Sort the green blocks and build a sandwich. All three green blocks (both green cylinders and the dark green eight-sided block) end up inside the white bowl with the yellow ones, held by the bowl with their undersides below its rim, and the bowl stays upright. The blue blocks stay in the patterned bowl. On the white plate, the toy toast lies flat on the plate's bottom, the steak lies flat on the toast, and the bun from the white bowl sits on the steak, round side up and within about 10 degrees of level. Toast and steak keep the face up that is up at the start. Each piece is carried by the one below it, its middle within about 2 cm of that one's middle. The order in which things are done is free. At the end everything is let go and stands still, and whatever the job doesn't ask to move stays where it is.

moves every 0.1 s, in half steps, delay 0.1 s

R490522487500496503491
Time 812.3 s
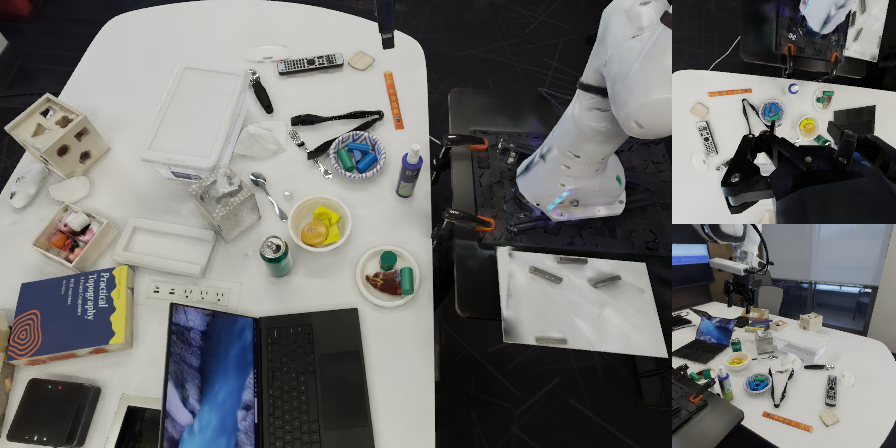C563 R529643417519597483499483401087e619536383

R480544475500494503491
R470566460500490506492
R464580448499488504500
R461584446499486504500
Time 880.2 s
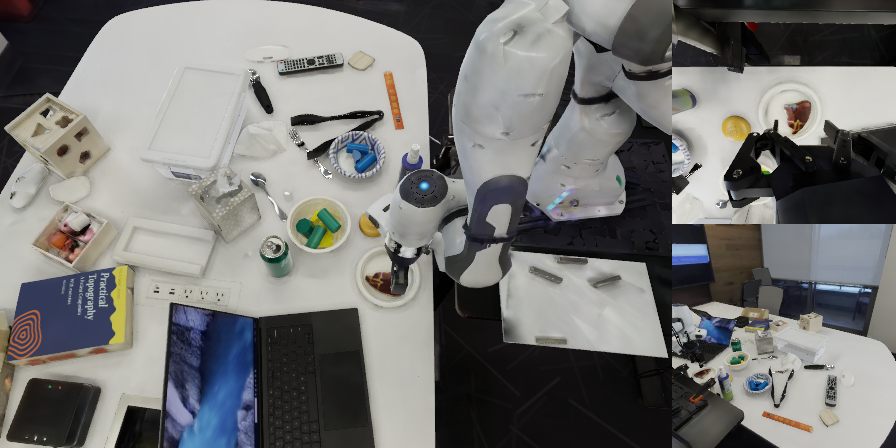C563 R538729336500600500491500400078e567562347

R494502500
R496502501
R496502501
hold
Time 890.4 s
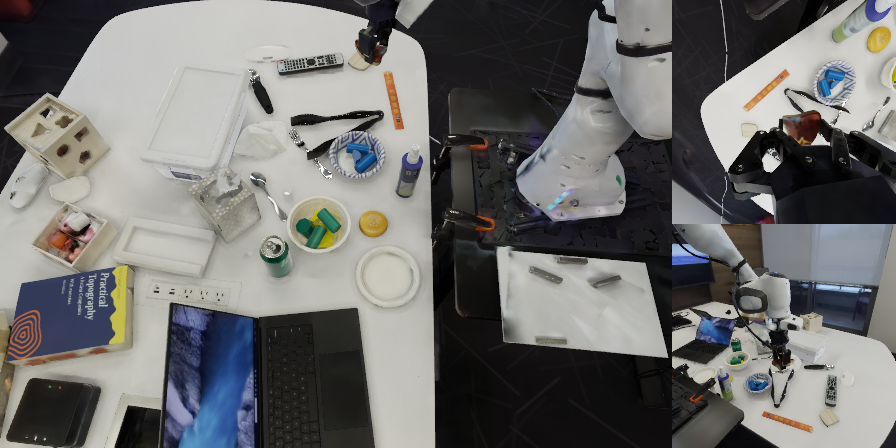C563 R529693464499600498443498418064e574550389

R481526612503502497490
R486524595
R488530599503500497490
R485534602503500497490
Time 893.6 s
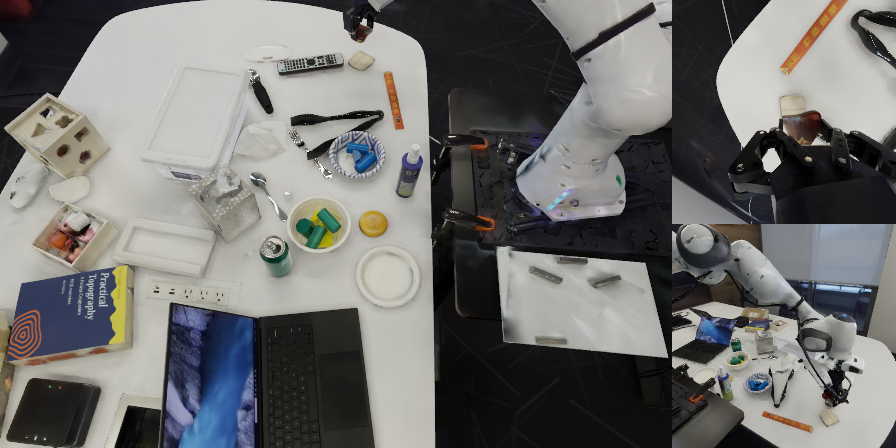C563 R523722516500600499430499428064e557593422

R502516510
R502508507
R499500504
R499496501
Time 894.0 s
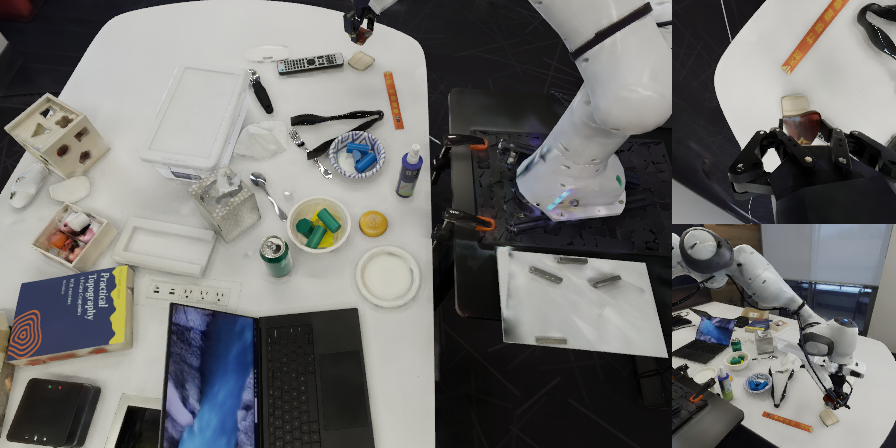C563 R524725517500600499430499429064e557596424

R500496500
R501496499
R504498499
R504498499
R504498496
R504498496
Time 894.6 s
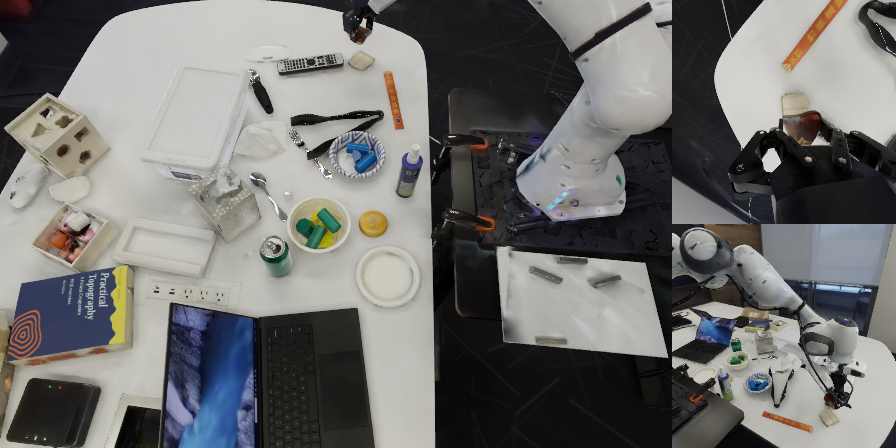C563 R523725518500600499430499428064e557596424

R504498496
R504498496
R514522488500494500490
R524548481500488500490
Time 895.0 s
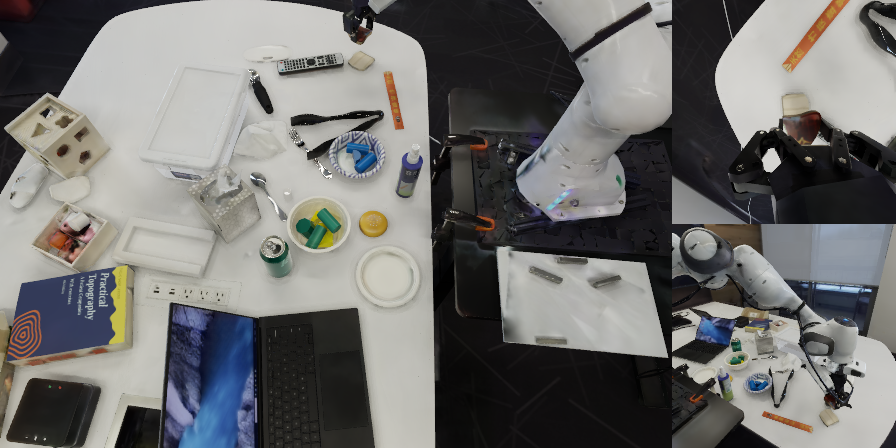C563 R523725518500600500431500428064e557596424

R527572478500484500490
R528588483500484500490
R520568494500488500490
R511562503500492503490
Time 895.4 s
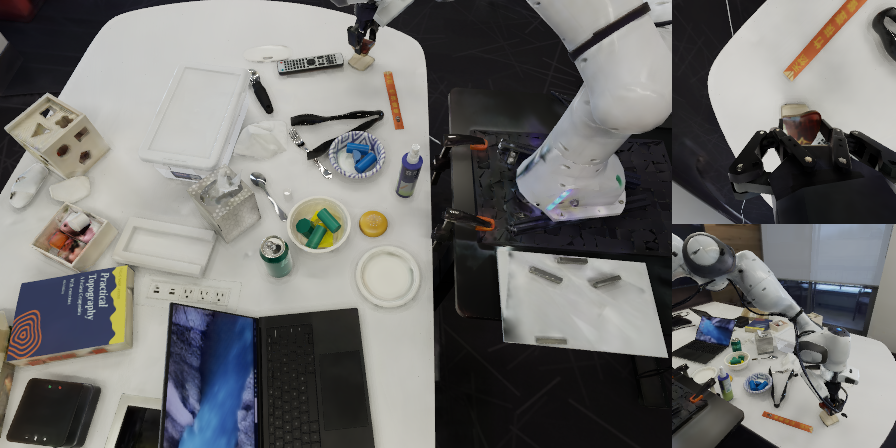C563 R527734514501600500435501424064e557598425

R502556507
R495540511
R493534513
R492528514
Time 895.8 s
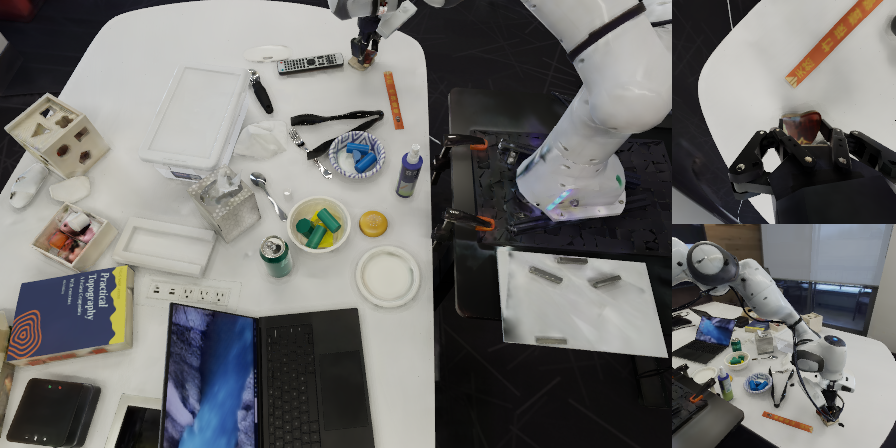C563 R529741513502600500436501423064e557602426

R492526514
R492528514
R492524514
R493518513
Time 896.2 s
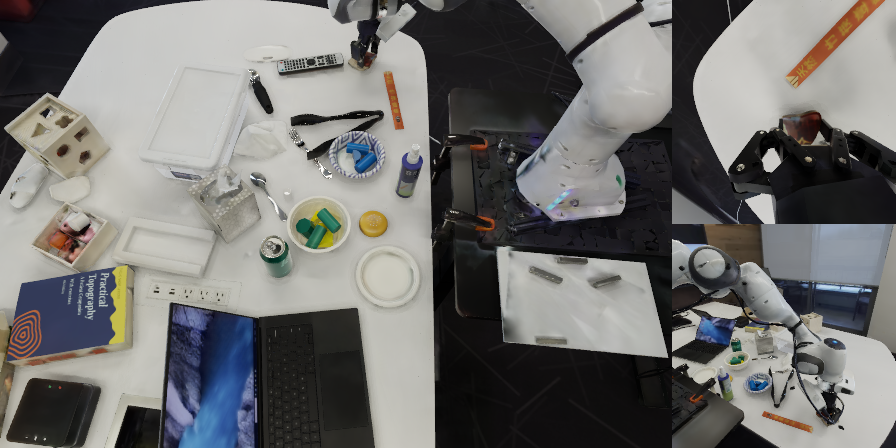C563 R529743513502600500437501423064e557604427

R493514513
R492510511
R492510511
R492510511
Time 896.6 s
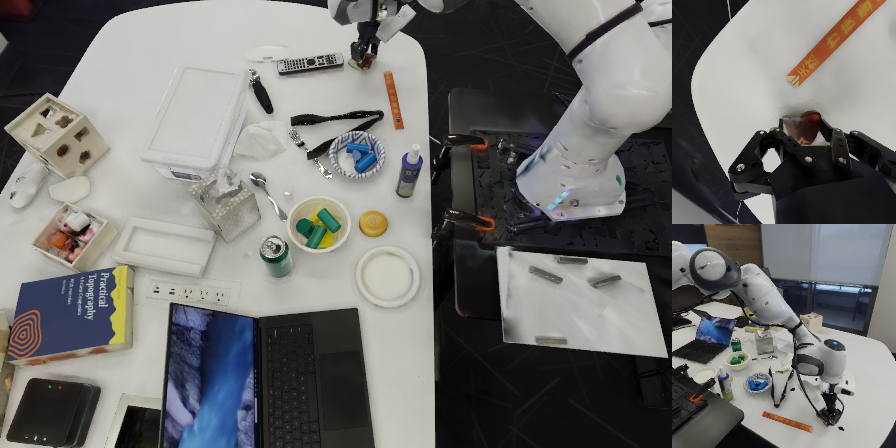C563 R528744514502600500437501423064e557605427

R494510509500500503524
R497508506499500501524
R497506503499500501524
R499502501500500500517
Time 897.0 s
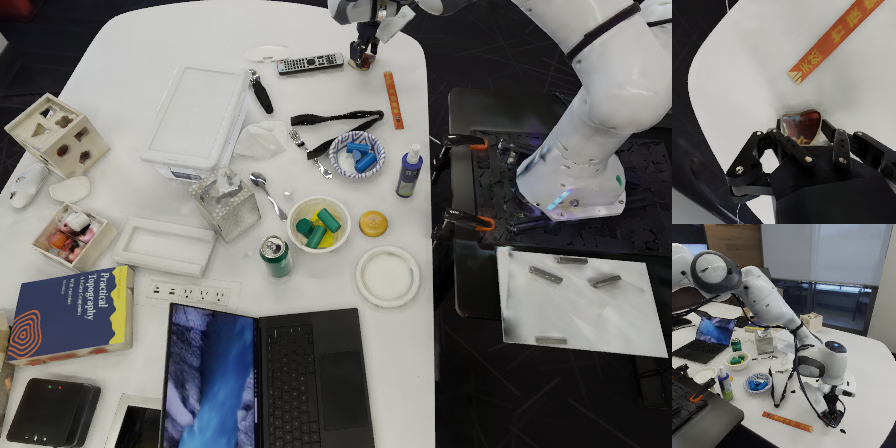C563 R528745515500600500437500423075e558607428

R500498497499500499508
R501496496
R501496496
R503496494
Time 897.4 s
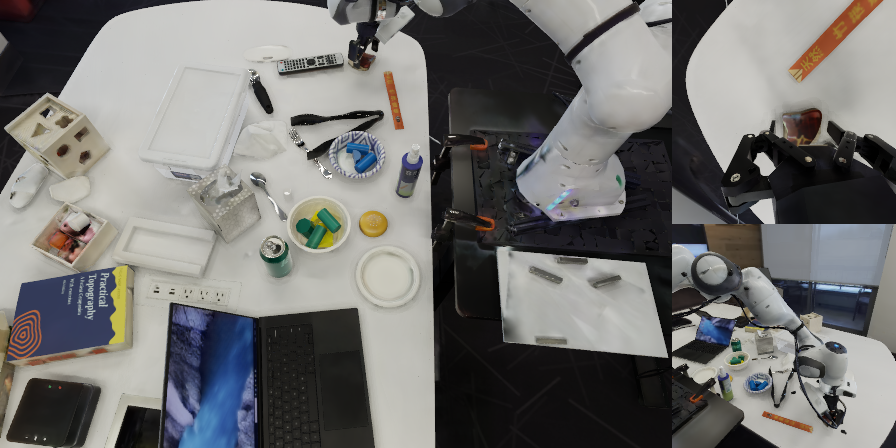C563 R527746515500600500437500422087e558608428

R503498497
R503496497
R504496499
R503496500
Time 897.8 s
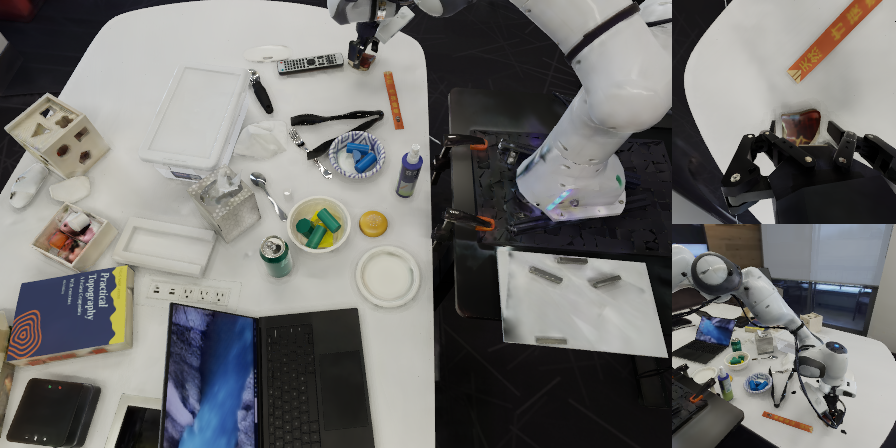C563 R527746515500600500437500422087e558608428

R494500506
R487502510
R485504510
R485510513
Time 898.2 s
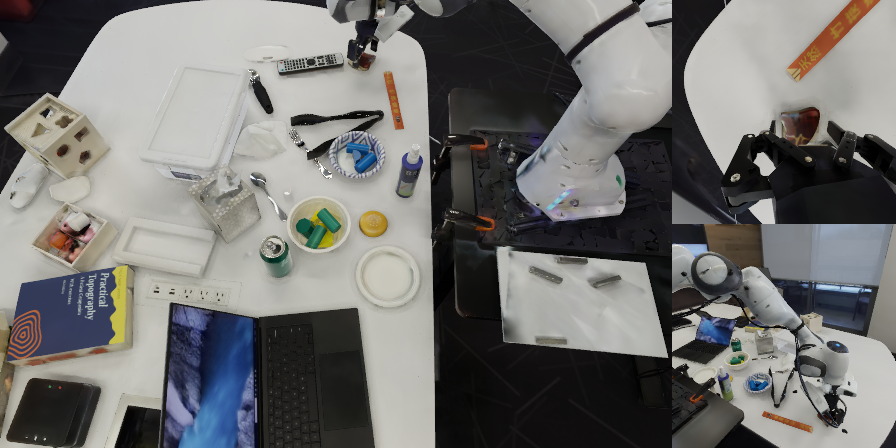C563 R526745515499600499437499422087e558608428

R487516513
R489518514
R493518513
R497520511
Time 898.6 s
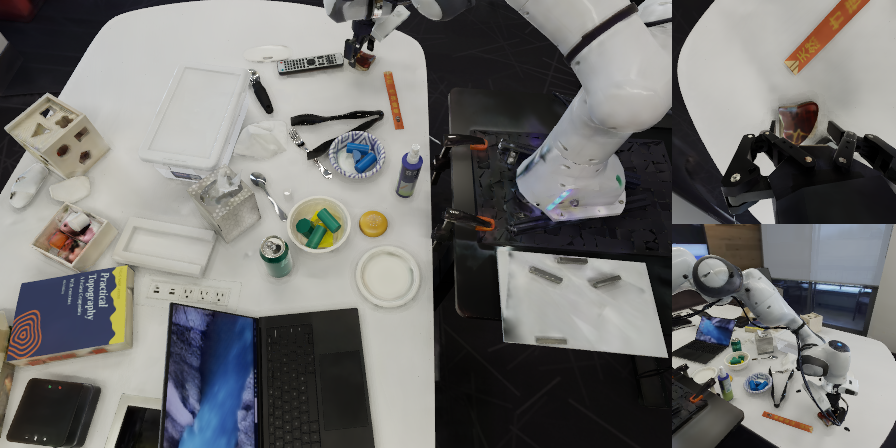C563 R524746516499600499438499422087e558610428

R500522511
R502520510
R504516510
R504512510
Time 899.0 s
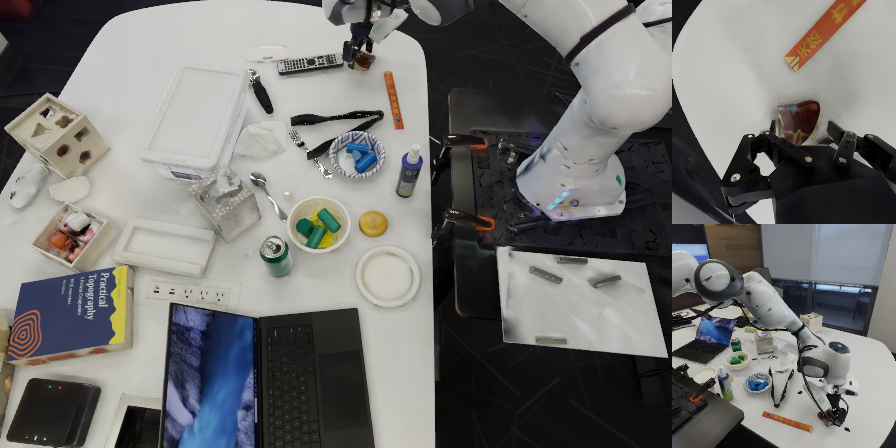C563 R523748516499600499438499422087e558612429

R504508510
R504506510
R503506508
R503506506
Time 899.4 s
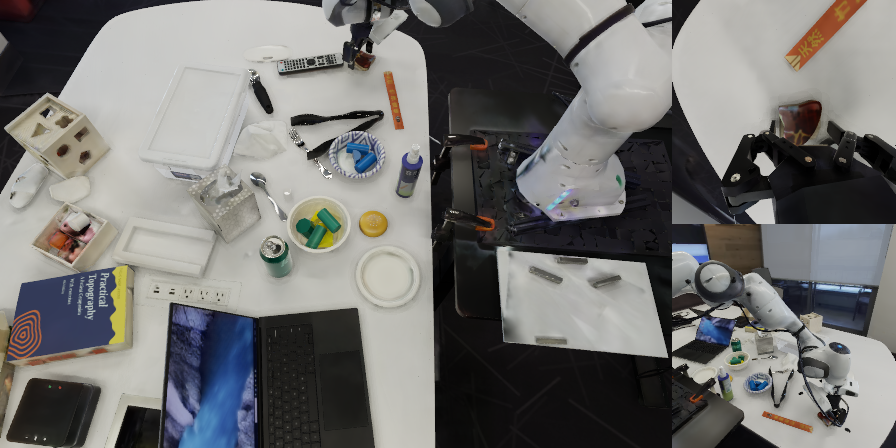C563 R523748517500600499437500422087e558613429

R501504504
hold
hold
hold
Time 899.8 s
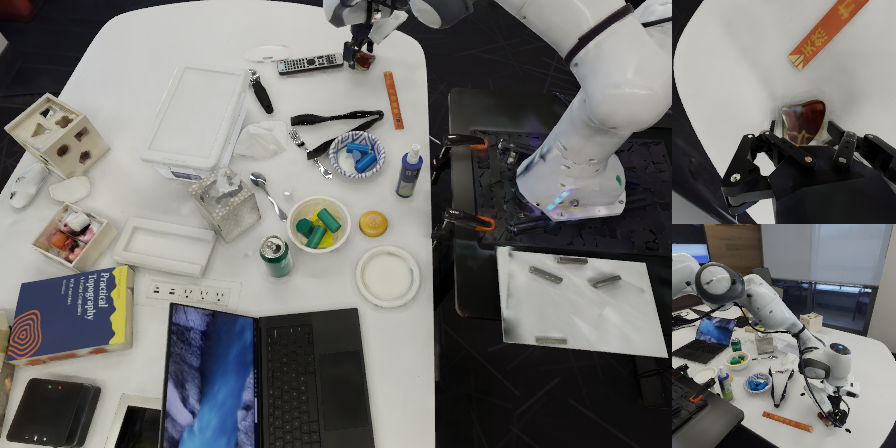C563 R524749518501600500437501423087e558614429

hold
hold
hold
R500500497500500503460
R500500497500500503460
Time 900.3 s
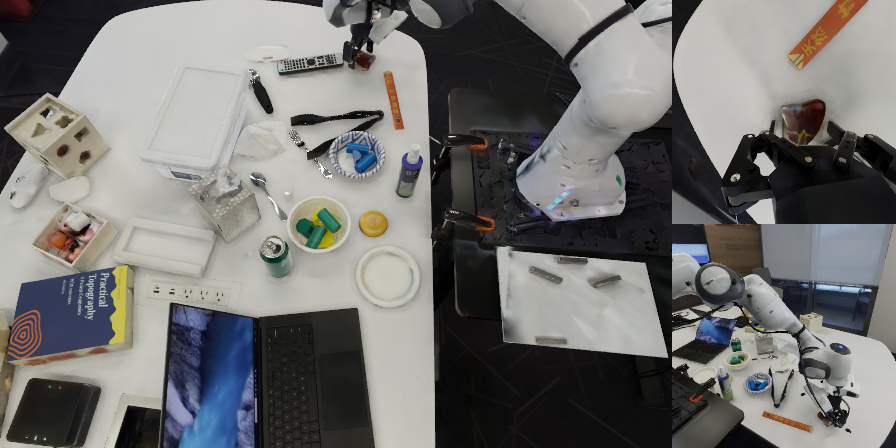C563 R524749518501600500437501423087e558614429

R500500497500500503460
R500500497500500503460
R500500497501500501460
R500500497501498501460
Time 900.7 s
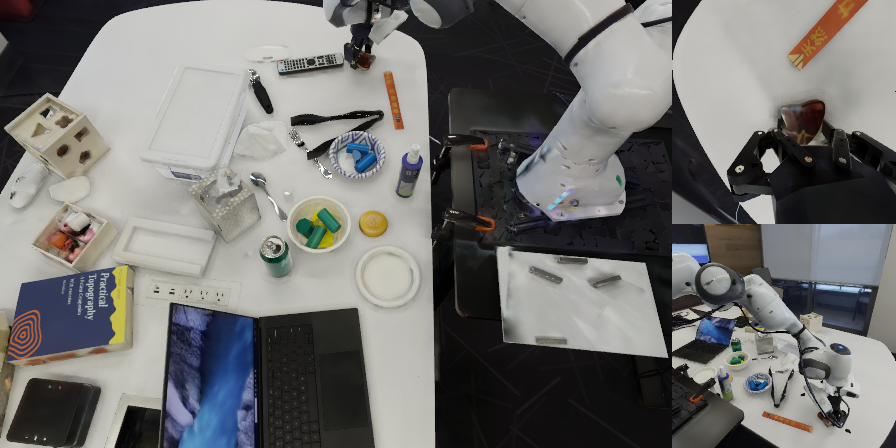C563 R524749518501600500437500423068e558614429

R500500497501498501460
hold
hold
hold
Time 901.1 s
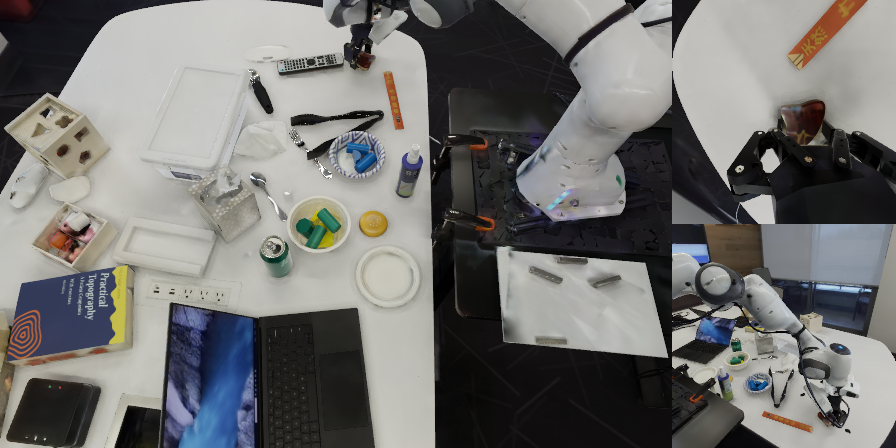C563 R524749518500600500437500423068e558614429

hold
R500472497
R500444497
R500400497497498500490
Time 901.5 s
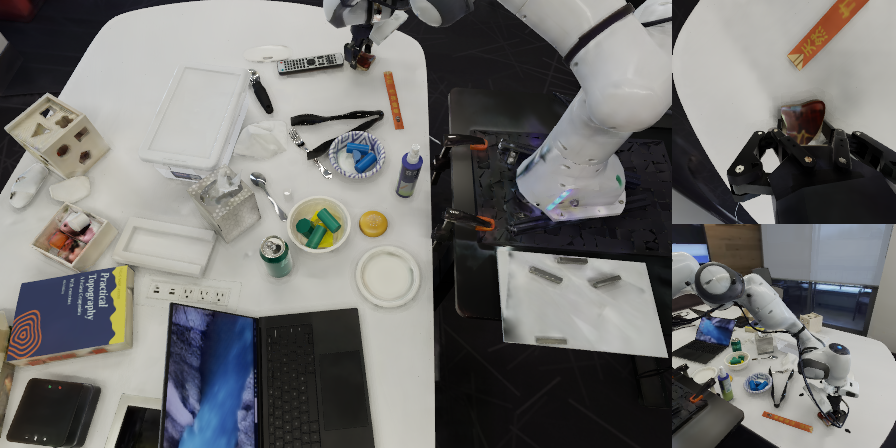C563 R524748518500600500437500422068e558612429

R501360496499496499490
R504334487497494497490
R511320477497492494490
R515320464496492493490
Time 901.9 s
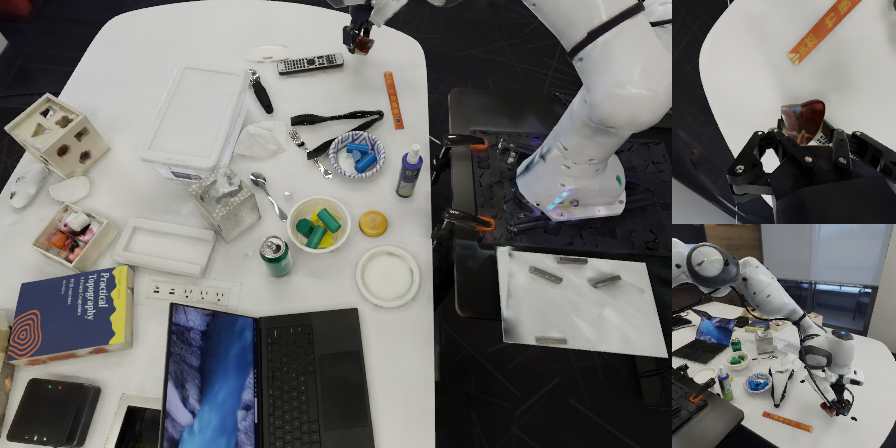C563 R521732519497600501439500421068e559600427

R520324456496492493490
R523332439496492493490
R526338427497492494490
R527370412497494494490
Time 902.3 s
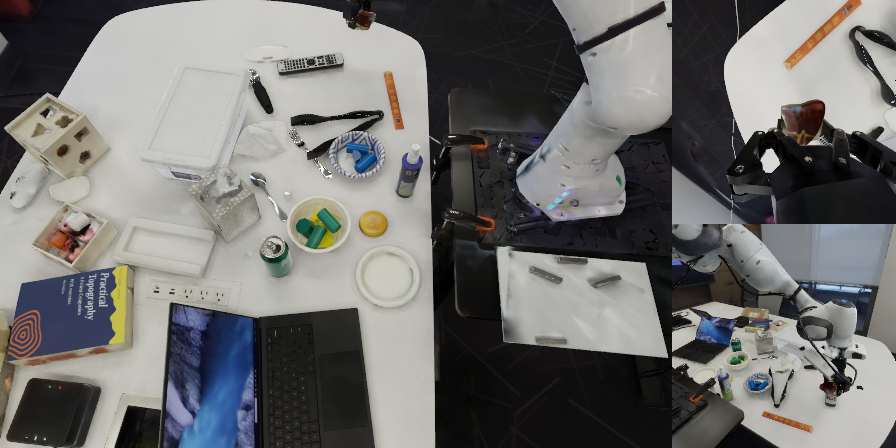C563 R521708515498600501443500418068e561582420

R525400402497496494490
R527424398497498494490
R526448425
R526462430501502496490
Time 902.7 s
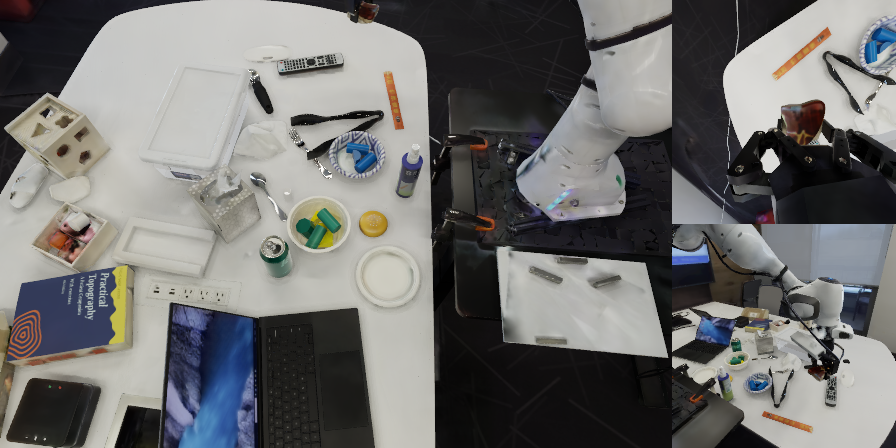C563 R521695501498600499447498415068e565568410

R524474429504502496490
R524478420504502496490
R520478433504504496490
R516476432503506497490
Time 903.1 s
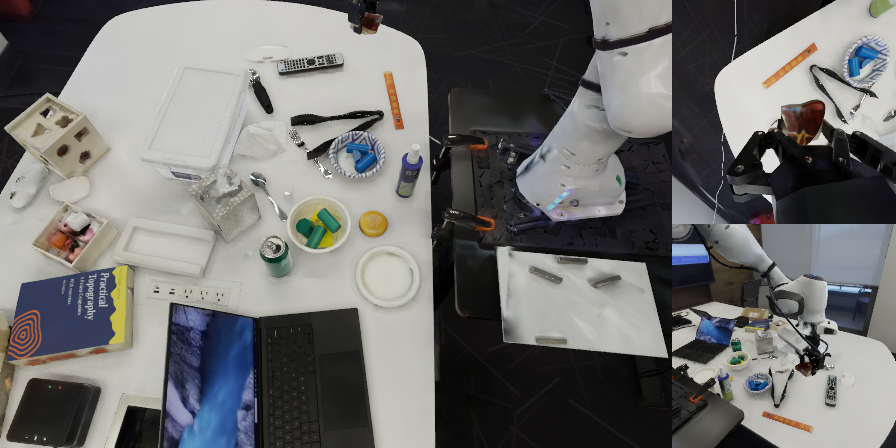C563 R523694489499600498450498414068e567561404

R516474429504506499490
R516474423504506499490
R515476445504506499490
R515474442504506499490
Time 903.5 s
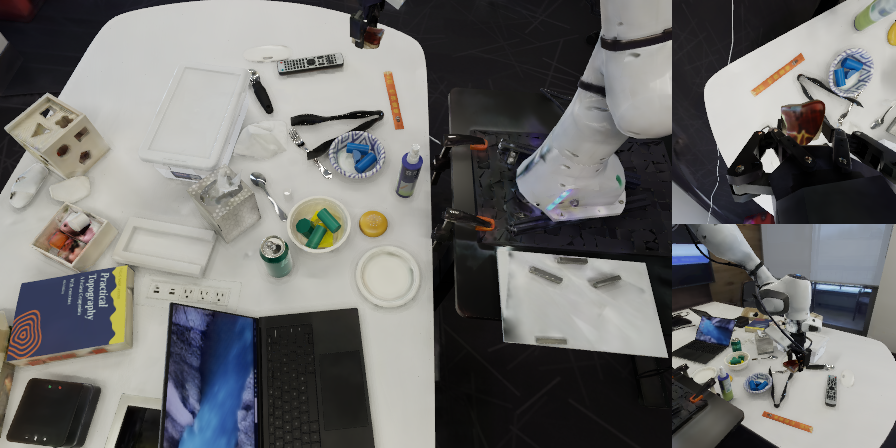C563 R524694476499600498451498413068e571556398

R516476440504506499490
R514476430504506499490
R512476442504506499490
R510476438506506500490
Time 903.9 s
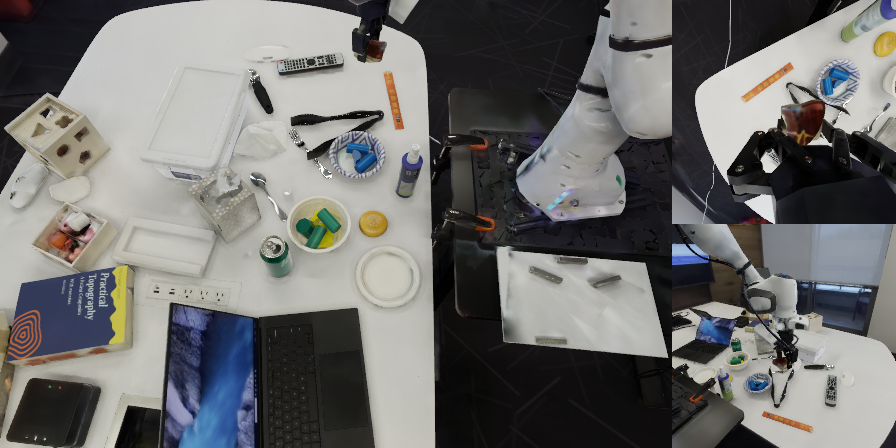C563 R525694464500600498453498412068e574551393

R510476435506506500490
R511476428504506501490
R508478449503508500490
R506478448503508500490
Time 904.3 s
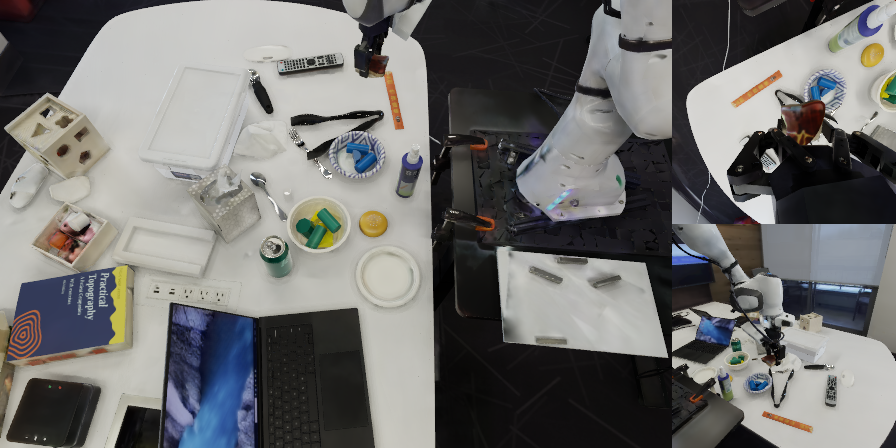C563 R525694451501600499455499410068e579547388

R508478446504508501490
R507478435504508501490
R505480452503508503490
R503480448501508501490
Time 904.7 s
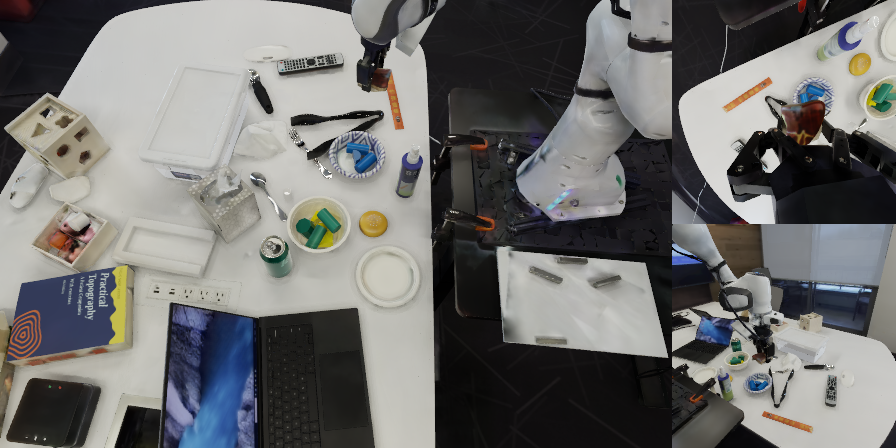C563 R526693440501600499457500410068e584544385

R503480445501508501490
R503480433503508503490
R500480445503508503490
R500482439503508503490
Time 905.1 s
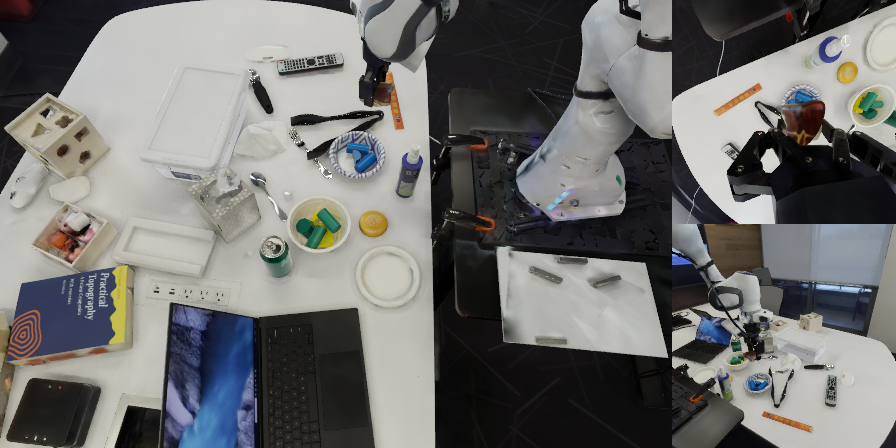C563 R527693429501600499459500409068e588542383

R500484439500508503490
R500484431500508503490
R498486451500510503490
R496486446503510503490
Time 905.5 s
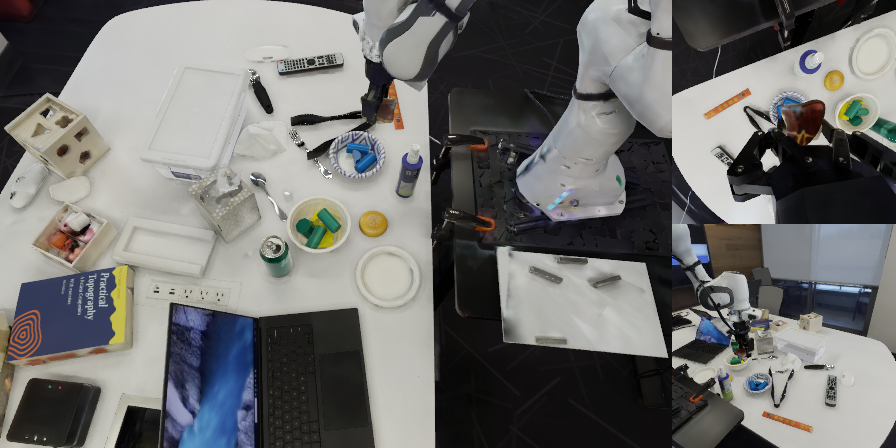C563 R528693416501600499461500408068e593540382

R496488441503508503490
R496490429501508501490
R495492439500508503490
R493494438500508503490
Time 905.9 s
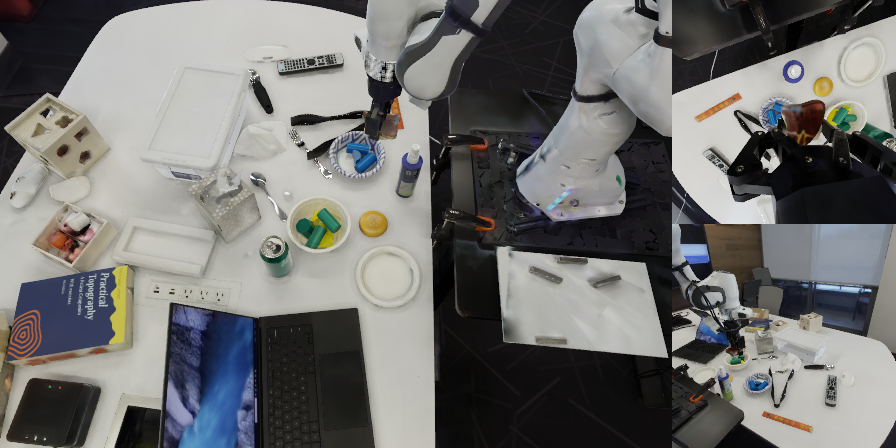C563 R529693405501600500463500407068e597539381

R493496435501508501490
R492498425501508501490
R489496448501510501490
R489498445501508501490
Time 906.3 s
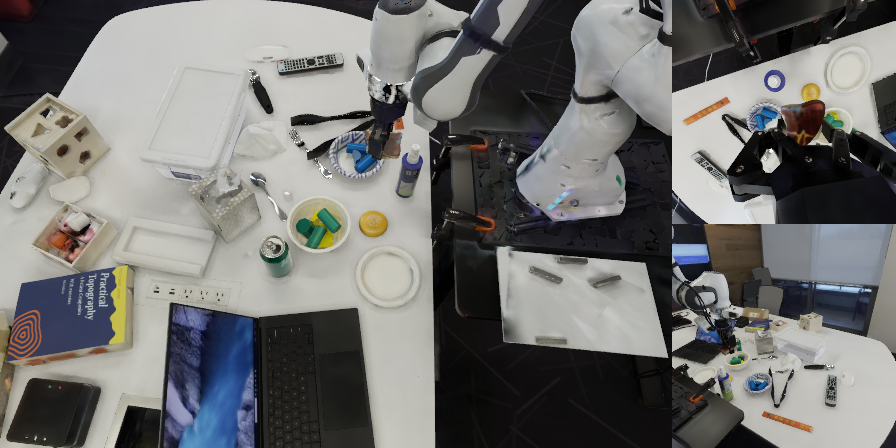C563 R530694393501600500465500406068e598538380

R491502444501508501490
R490504429501508501490
R489504442501508501490
R489508439501508501490
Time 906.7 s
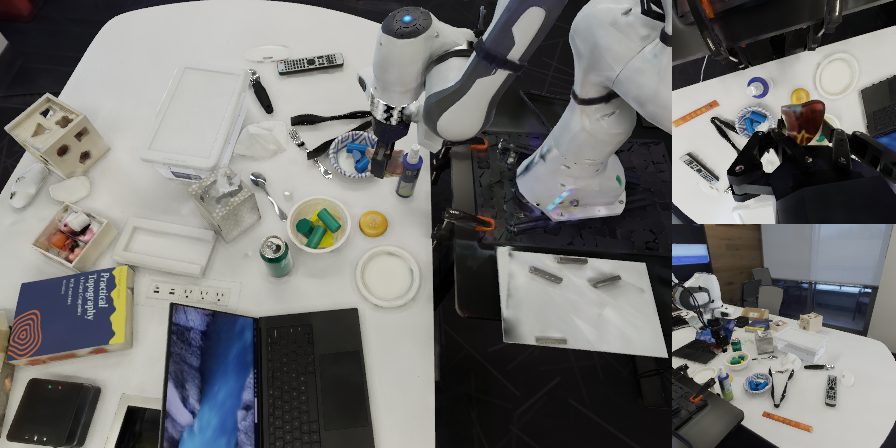C563 R530695382500600500467500406068e598538377

R489514437501508501490
R487520427500508500490
R486520442501508499490
R485528441504510499490
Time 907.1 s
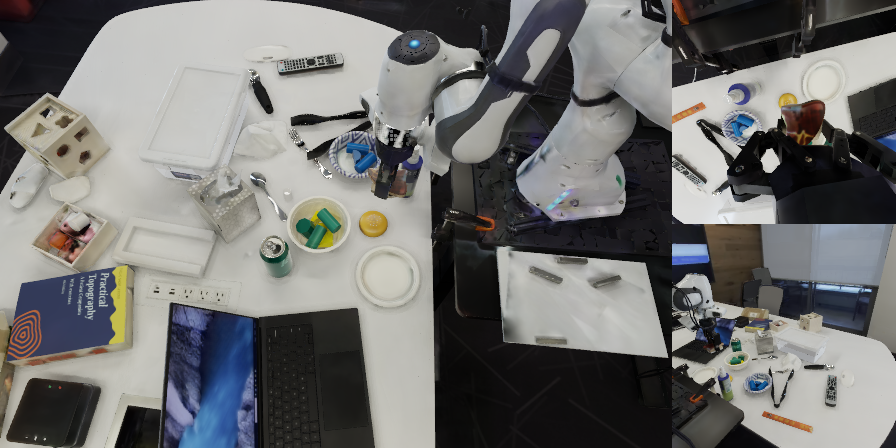C563 R532696370500600499470498405068e598538374

R483534439504510499490
R479538430503510500490
R475534445503510500490
R474542447504510499490
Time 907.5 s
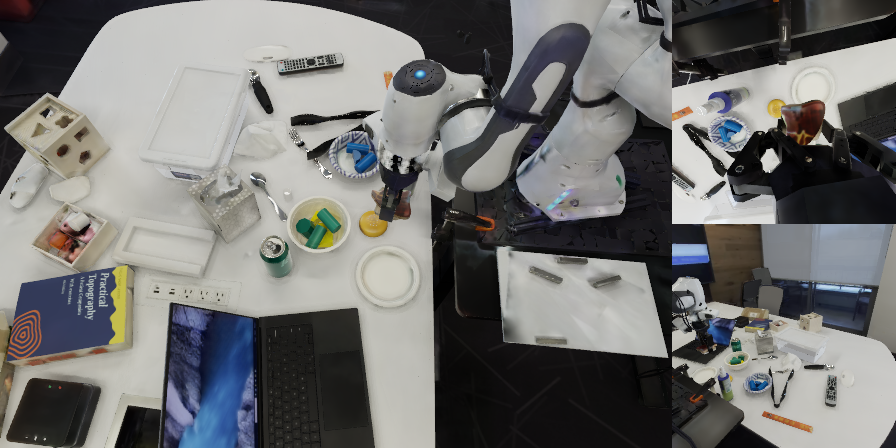C563 R533700359500600499472498404068e594540368

R472552445504510499490
R473560435503510500490
R474554450503510500490
R474566458501508499490
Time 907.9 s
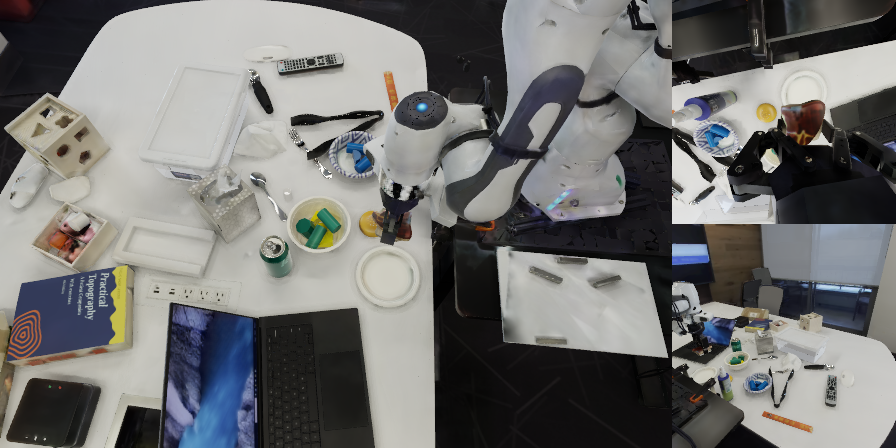C563 R534705349499600499473499404068e589543361

R471572469501510499490
R470574474501510499490
R470572479501508499490
R470562485501508499490
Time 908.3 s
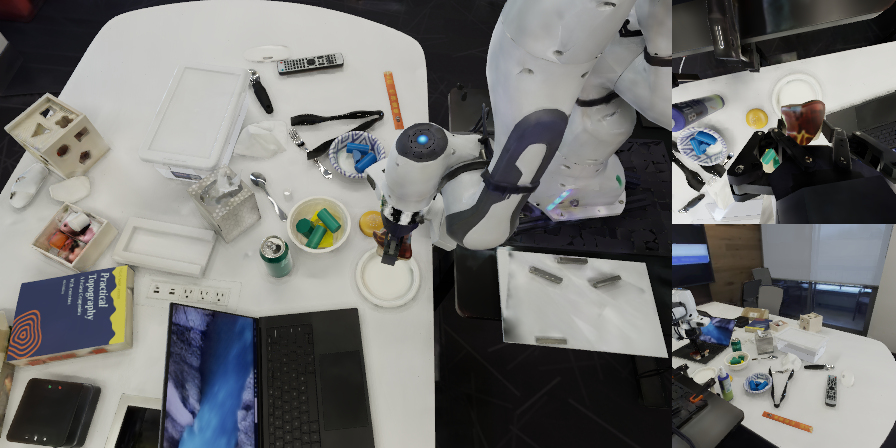C563 R534713343499600499473499404068e581548355

R470556493501506499490
R470548499501508499490
R470542502501508499490
R470538505501508499490
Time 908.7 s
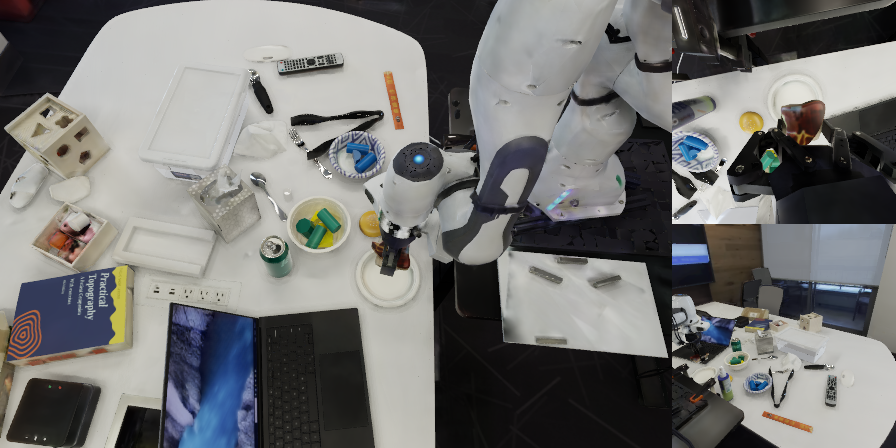C563 R534719340500600500474500403068e575553351

R473536505500508500490
R473534505499508499490
R475534506499508499490
R473532508501508499490
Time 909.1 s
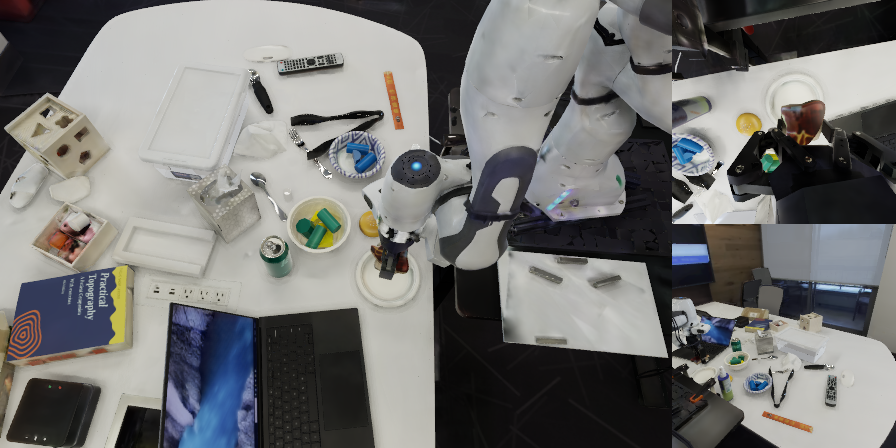C563 R534722340500600500475500403068e572556351

R473526508501508499490
R475520506501508499490
R476516507500508500490
R476514507500508500490
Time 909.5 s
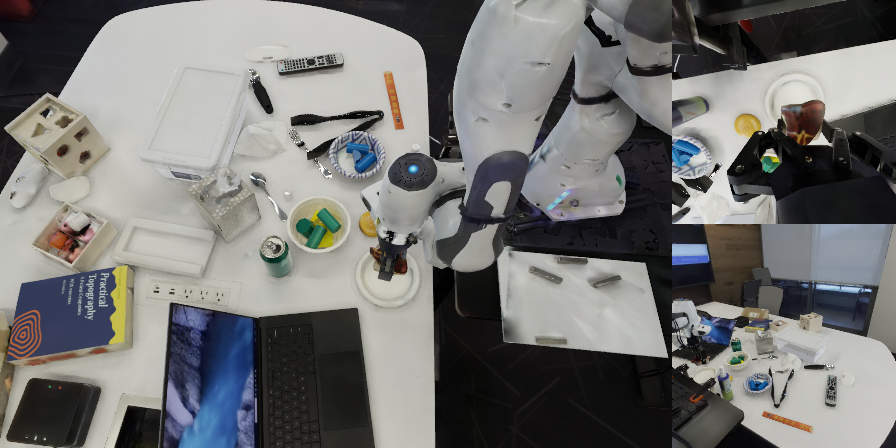C563 R533724340500600500475500403068e570558351

R478514509500508500490
R479512507500508500490
R486510506
R493506504
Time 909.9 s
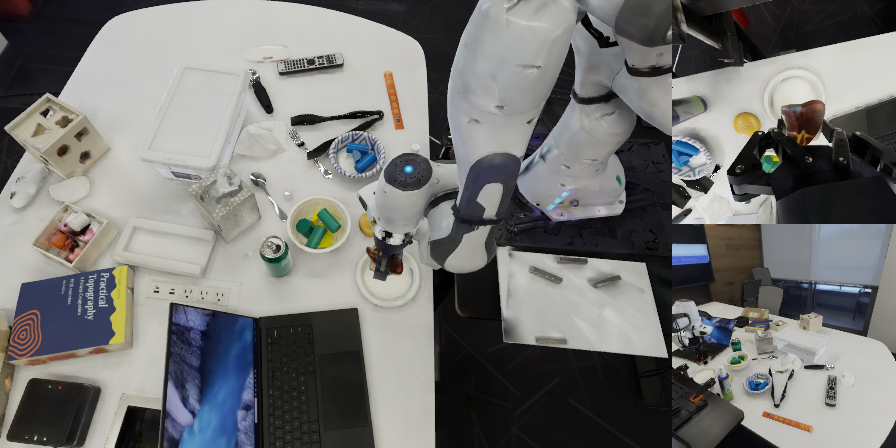C563 R531725340500600500472500404068e568559351

R497502503
hold
R501496501
R503496503
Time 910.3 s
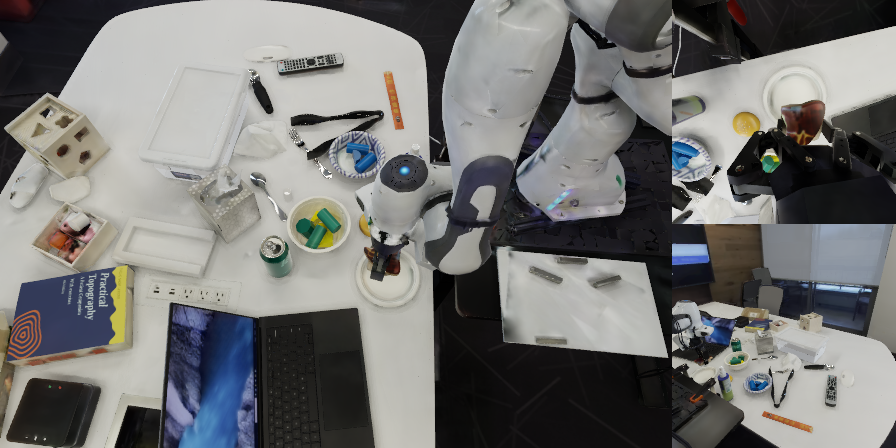C563 R530727341500600500471500404068e567561350

R503496503
R503496503
R503496503
R503496500
R503496500
R504496499
R517520494
R531546491
R534568488
R530582490
R520582491
R506574491
